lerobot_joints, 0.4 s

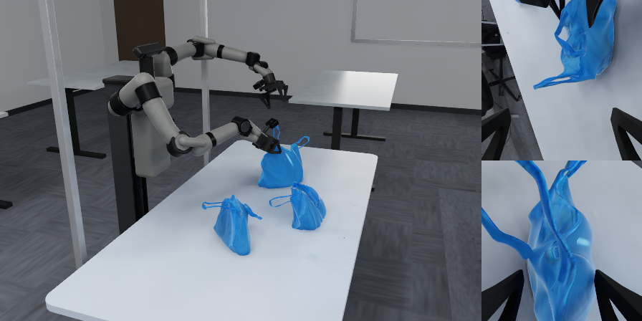R joints -32 3 -51 -95 32 50 1, 483 209 169, 41 68 -61, 85 -52 -1, 63. L joints -90 79 -80 -89 13 -23 -54, 452 329 351, 39 -30 -87, -84 26 -47, 89. Camera 1002 -1654 820, -32 88 -34, 94 34 0
{"right_j1.pos": -31.5, "right_j2.pos": 2.8, "right_j3.pos": -50.6, "right_j4.pos": -95.0, "right_j5.pos": 32.3, "right_j6.pos": 49.7, "right_j7.pos": 1.3, "right_grip.pos": 70, "left_j1.pos": -89.5, "left_j2.pos": 79.1, "left_j3.pos": -80.2, "left_j4.pos": -89.3, "left_j5.pos": 12.8, "left_j6.pos": -22.5, "left_j7.pos": -54.2, "left_grip.pos": 99}

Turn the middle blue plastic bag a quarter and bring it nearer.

{"right_j1.pos": -31.8, "right_j2.pos": 6.9, "right_j3.pos": -49.7, "right_j4.pos": -101.5, "right_j5.pos": 33.9, "right_j6.pos": 52.4, "right_j7.pos": 1.4, "right_grip.pos": 100, "left_j1.pos": -89.0, "left_j2.pos": 78.0, "left_j3.pos": -80.9, "left_j4.pos": -91.7, "left_j5.pos": 13.3, "left_j6.pos": -19.3, "left_j7.pos": -50.1, "left_grip.pos": 100}
